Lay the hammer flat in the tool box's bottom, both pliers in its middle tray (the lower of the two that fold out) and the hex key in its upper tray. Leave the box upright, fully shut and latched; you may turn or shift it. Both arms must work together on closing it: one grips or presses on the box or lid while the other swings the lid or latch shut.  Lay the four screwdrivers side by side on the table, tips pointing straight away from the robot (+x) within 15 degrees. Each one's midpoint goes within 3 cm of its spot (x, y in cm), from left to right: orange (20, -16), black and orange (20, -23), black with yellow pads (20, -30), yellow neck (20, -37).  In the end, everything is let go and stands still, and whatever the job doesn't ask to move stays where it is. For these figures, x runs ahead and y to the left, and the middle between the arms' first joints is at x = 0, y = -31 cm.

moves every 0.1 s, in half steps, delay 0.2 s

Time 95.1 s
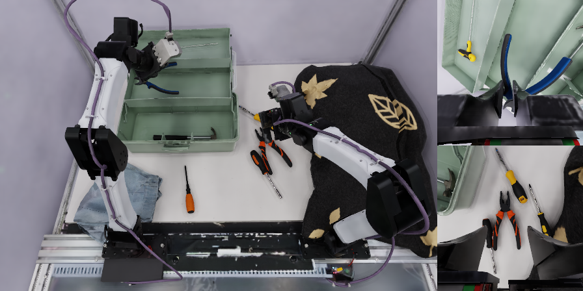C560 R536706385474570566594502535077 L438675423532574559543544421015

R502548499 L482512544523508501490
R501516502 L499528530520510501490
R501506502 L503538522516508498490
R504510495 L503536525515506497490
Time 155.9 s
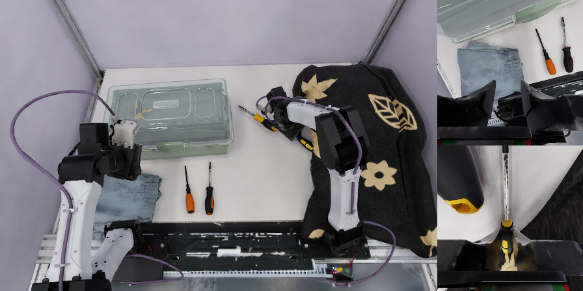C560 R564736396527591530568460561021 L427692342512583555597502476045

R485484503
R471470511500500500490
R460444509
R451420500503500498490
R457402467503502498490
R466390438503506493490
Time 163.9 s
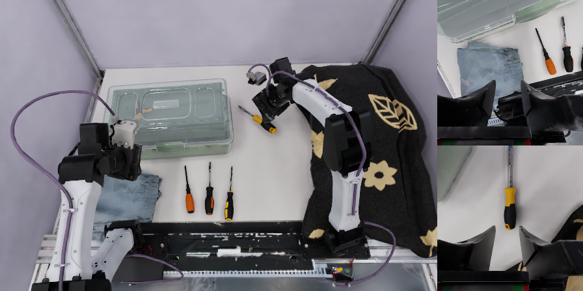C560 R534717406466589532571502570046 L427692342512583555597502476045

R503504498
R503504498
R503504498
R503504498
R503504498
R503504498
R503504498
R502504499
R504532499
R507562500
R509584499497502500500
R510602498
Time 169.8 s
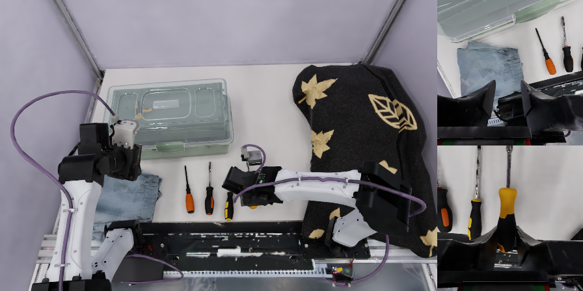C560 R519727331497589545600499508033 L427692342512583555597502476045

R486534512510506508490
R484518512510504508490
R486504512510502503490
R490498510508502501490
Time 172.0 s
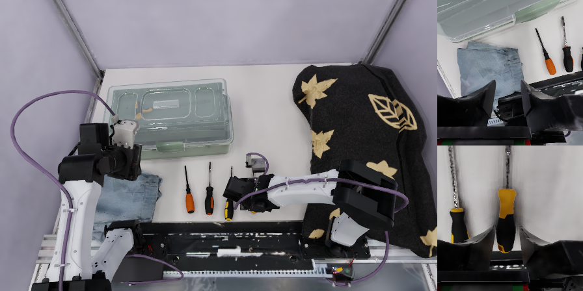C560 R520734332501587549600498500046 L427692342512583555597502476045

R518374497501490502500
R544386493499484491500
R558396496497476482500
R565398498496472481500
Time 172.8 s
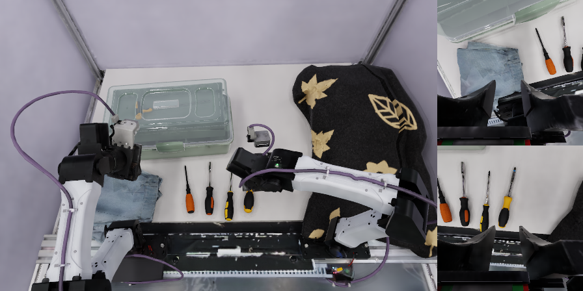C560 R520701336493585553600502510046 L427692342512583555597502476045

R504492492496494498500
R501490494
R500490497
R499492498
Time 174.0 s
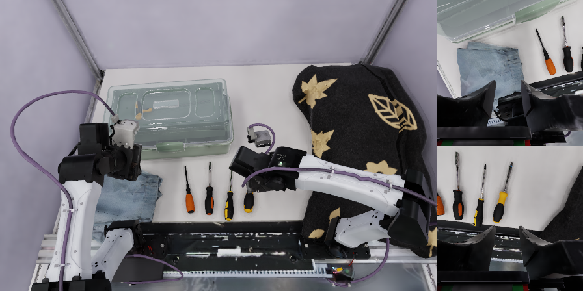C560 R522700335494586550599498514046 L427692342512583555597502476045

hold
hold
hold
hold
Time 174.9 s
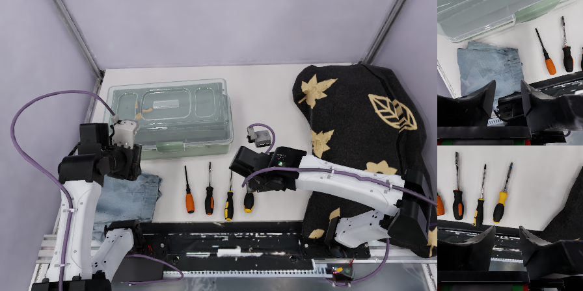C560 R522700335494586550599498514046 L427692342512583555597502476045

done
